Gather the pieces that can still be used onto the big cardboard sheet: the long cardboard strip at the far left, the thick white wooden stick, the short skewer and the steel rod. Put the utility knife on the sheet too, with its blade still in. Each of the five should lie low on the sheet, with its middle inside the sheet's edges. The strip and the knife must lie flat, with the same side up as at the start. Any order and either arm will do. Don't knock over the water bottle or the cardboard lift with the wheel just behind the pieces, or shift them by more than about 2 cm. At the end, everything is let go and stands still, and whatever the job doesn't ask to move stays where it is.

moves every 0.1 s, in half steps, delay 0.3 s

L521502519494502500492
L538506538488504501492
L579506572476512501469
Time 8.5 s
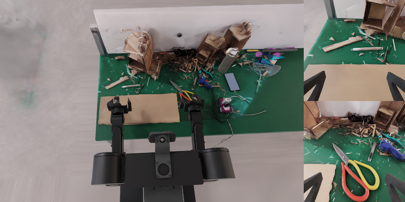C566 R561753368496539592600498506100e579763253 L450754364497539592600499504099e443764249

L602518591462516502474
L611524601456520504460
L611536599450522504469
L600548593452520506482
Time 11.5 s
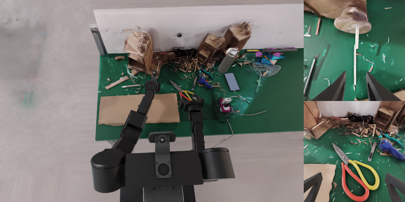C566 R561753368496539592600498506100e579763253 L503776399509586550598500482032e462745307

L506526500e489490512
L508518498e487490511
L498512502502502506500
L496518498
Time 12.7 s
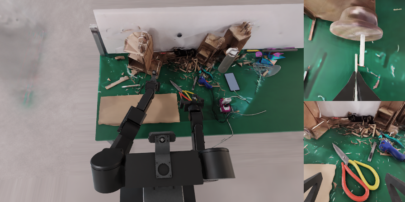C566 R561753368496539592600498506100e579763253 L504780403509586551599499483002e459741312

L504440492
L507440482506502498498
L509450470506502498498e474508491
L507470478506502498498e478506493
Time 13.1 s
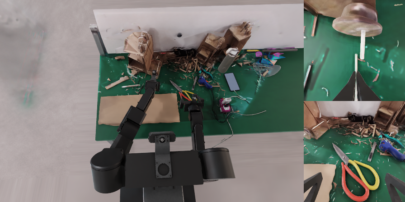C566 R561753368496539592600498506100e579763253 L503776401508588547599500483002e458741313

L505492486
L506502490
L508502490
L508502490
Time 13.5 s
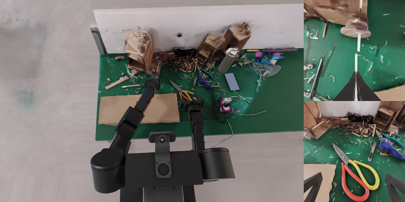C566 R561753368496539592600498506100e579763253 L503769399508587549599500483002e455741313

L508502490
L508502492
L506500496
L504498498
hold
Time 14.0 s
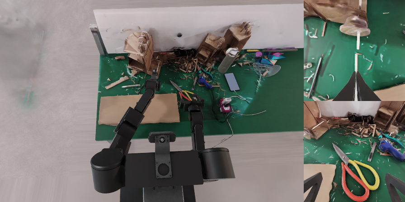C566 R561753368496539592600498506100e579763253 L503769398508587549599500483002e455741312

hold
hold
hold
L499496474
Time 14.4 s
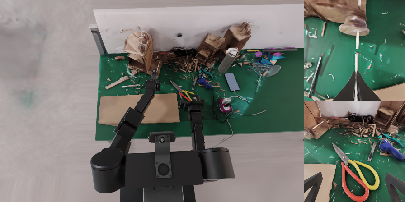C566 R561753368496539592600498506100e579763253 L503769398508586550599500483002e454742310

L498492448
L502492416
L495494400502504498498
L499498400504506498498e457536440
L498502410504504498498e461528446
L499512430504504500498
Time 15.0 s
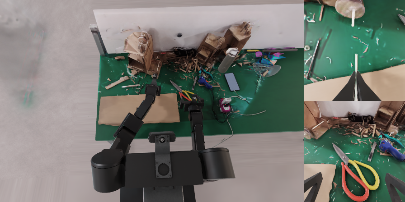C566 R561753368496539592600498506100e579763253 L504769383509587548598500482002e452748303

L499522440
L500532456
L495534472
L492528490
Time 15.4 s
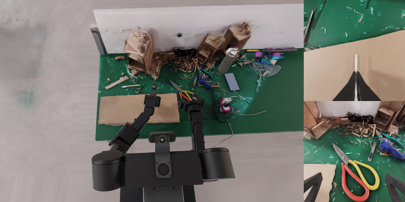C566 R561753368496539592600498506100e579763253 L504772367510587549598499481002e447754293

L492524496
L494516500
L494512500e490496506
L494510500e490496506
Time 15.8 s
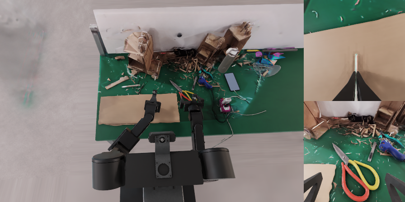C566 R561753368496539592600498506100e579763253 L504776363511586550598499481002e446756288

L492508504
L492504506
L492504506
L492506506
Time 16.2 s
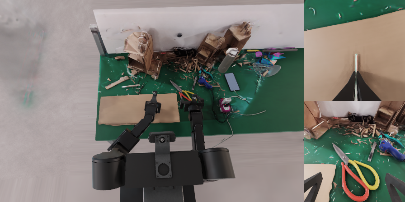C566 R561753368496539592600498506100e579763253 L504777362511586550598499480002e445756287

L494506504
L498502504
hold
hold
hold
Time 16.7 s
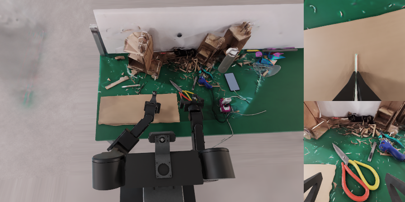C566 R561753368496539592600498506100e579763253 L503779362510587549598500481002e445756287

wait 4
L500498500500502500514
L500498500500502500514
L494478506500500500511
L490458510
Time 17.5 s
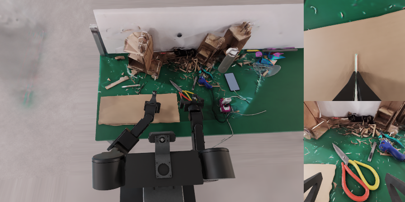C566 R561753368496539592600498506100e579763253 L503778363510587549598499481004e445756288

L466440540502506500507
L445430563500512500507
L412442588498514504515
L405464594494518504512e421426568
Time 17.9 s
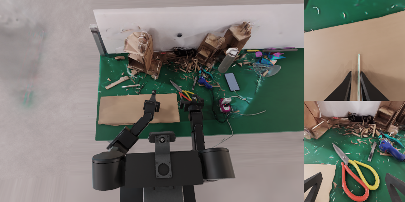C566 R561753368496539592600498506100e579763253 L501773366512589545597499476018e440751294

L408498586490514508509e431430557
L408512578491510512500
L441526555490508506500
L454528544492506504500
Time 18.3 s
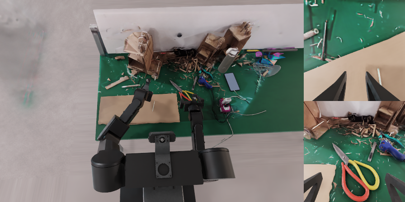C566 R561753368496539592600498506100e579763253 L486766381516590540593500463032e431742303

L471526529494502502500e487472521
L477522519e487478515
L486516505
L500512496
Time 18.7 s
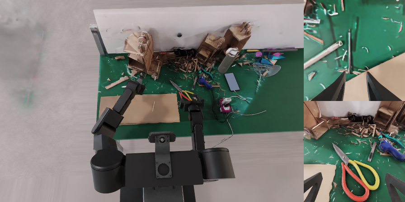C566 R561753368496539592600498506100e579763253 L479770391517592535591499458033e425734309

L504504496
L504504496
L504504496
L504504496
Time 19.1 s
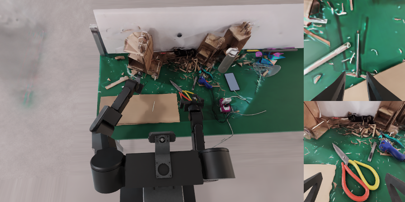C566 R561753368496539592600498506100e579763253 L476772392515592535591501458033e424732311

L504504496
L502502498
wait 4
L508514508
L513526517
L511538519
L515534519
L509524514
L502518508
L502510506
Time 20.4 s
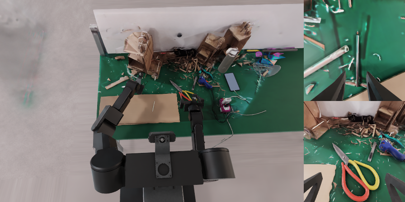C566 R561753368496539592600498506100e579763253 L478779394516593534591500458033e426732312

L502512504
L502516502
L502522500
L502514498498500502466
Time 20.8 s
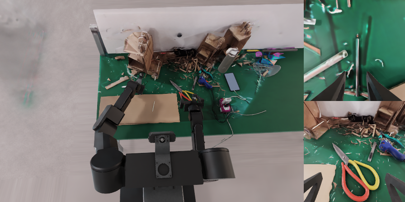C566 R561753368496539592600498506100e579763253 L478780395516592535591500459033e428732313

L500510496496500502466
L500508494498502502480
L500506494
L500492494
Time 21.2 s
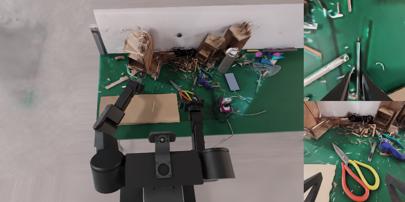C566 R561753368496539592600498506100e579763253 L478780397516592536591500458003e428732313

L500478494
L504454494
L504434496
L507436486
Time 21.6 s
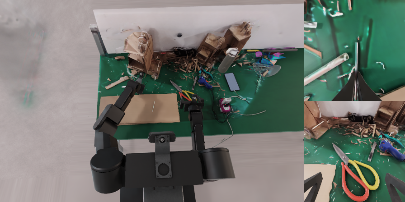C566 R561753368496539592600498506100e579763253 L478780395515593533591500458003e428732313

L507442478506500498497
L507460486506500496497e480492495
L506476496506502496497e486492499
L494492498
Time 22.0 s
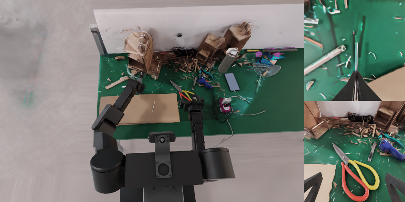C566 R561753368496539592600498506100e579763253 L480771391515593533591500458003e426731313

L498492500
L500490502
L500490502
L500492500
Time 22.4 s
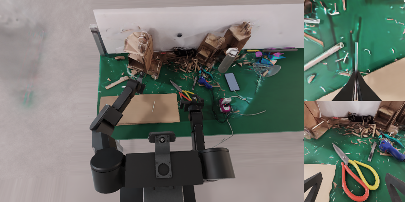C566 R561753368496539592600498506100e579763253 L479771391516593533591499458003e424731312

L498496500
hold
hold
hold
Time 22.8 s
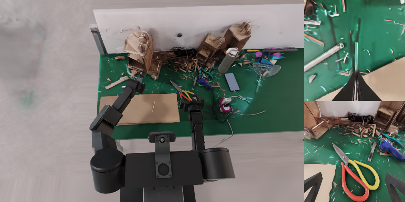C566 R561753368496539592600498506100e579763253 L480770391516593534591500458003e424731312

hold
L503494476
L508490452
L518492419
L523502397
L525508397e468518456
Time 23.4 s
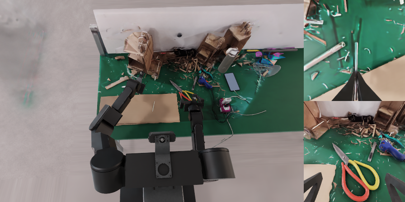C566 R561753368496539592600498506100e579763253 L479767388515592535591501459003e422732310

L524512407e470508465
L518522423500506500497
L517532433
L517542447
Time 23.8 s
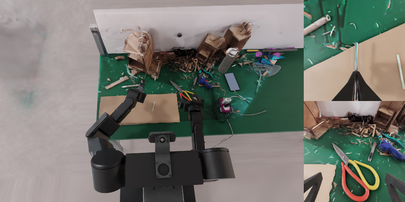C566 R561753368496539592600498506100e579763253 L482769370515593535591501459003e418737301

L510540464e490500492
L503532482e490490504
L499528488
L502510502
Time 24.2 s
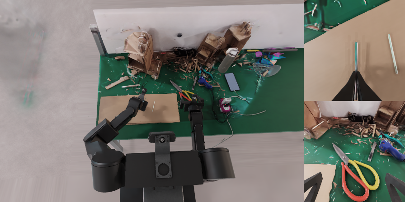C566 R561753368496539592600498506100e579763253 L484775361517592535591499459003e415739297

L502506502
L502504500
L502504500
L502506500
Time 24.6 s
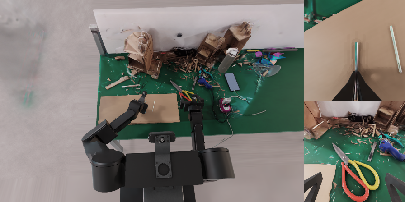C566 R561753368496539592600498506100e579763253 L484778359516592535591500458003e414738296

L502506500
L502504500
L500504500
L500504502
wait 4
L500498502500500500514
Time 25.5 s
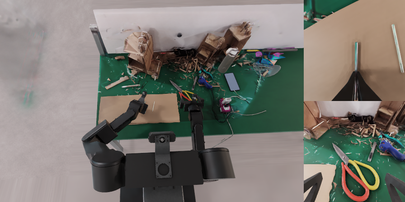C566 R561753368496539592600498506100e579763253 L484778359516593534591500458003e414738296

L500496502500500500514
L496476508500500500511
L489458516
L467444553504514498507e462440536
L446440582506528496507e446418539
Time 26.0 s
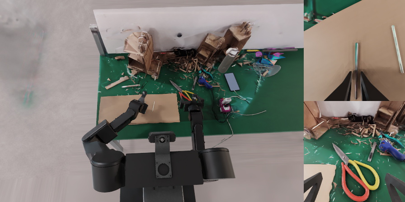C566 R561753368496539592600498506100e579763253 L484778359516593533591500458015e413736298

L407456608512534505514
L407484598506538500511
L414504590502540500515
L414506592502540500510
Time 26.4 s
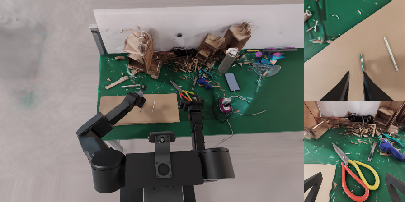C566 R561753368496539592600498506100e579763253 L478767373529591530575498433028e407723306

L414514592502536500506
L418524588500534500500
L436532577500524502500
L453530564496516502500
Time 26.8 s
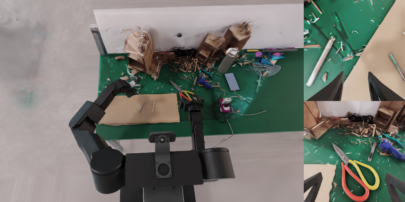C566 R561753368496539592600498506100e579763253 L467765387541588523549499413039e407711314

L466530540496508502500
L473528527496498504500
L484522505
L492514500
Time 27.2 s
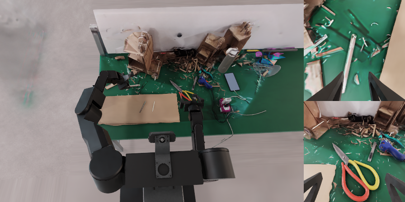C566 R561753368496539592600498506100e579763253 L459769400545588517533501406039e416701325

hold
hold
L504500498
L504500498
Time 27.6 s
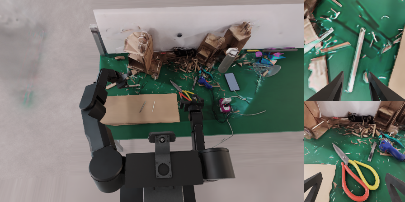C566 R561753368496539592600498506100e579763253 L456772401544589516534500406039e421699329

L504500498
L504500498
L504500498
hold
L516512503
L528524507
L532536506
L518540507
L496534504
L486526503498494504500
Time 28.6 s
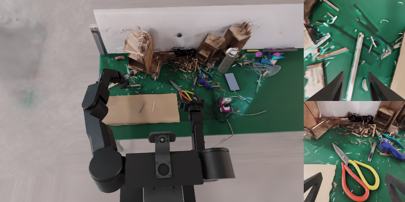C566 R561753368496539592600498506100e579763253 L463775401545588515531500405039e425699331

L484516503
L486512503
L490512502
L492514500
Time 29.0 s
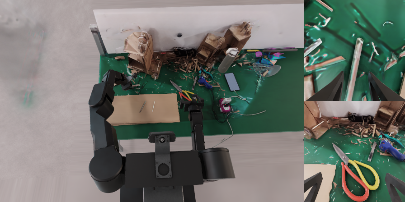C566 R561753368496539592600498506100e579763253 L464780402545588515532500405039e431700333

L492514498498498502460
L492512498498498502460
L490512496498498504474
L490510496500498502491
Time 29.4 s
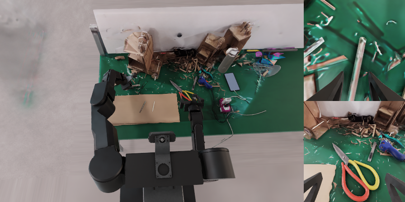C566 R561753368496539592600498506100e579763253 L464780403545588516532500405018e434699334

L492508496500498502491
L494508496500500500491
L494496492
L494480496
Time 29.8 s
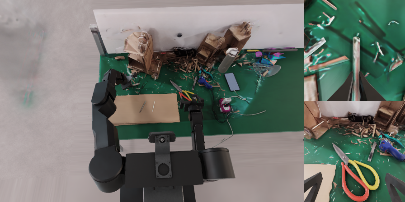C566 R561753368496539592600498506100e579763253 L463780403544588516533501405010e434698334

L495456486
L507434482
L519438481506506492491
L523454483506506494491
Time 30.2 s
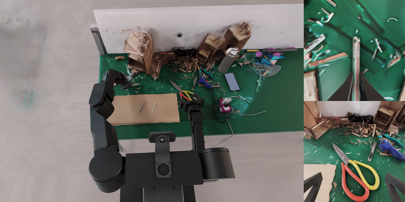C566 R561753368496539592600498506100e579763253 L461778401541590514535499406010e428700332

L522474491504504496491
L518484497504504496491
L506490502
L502490502
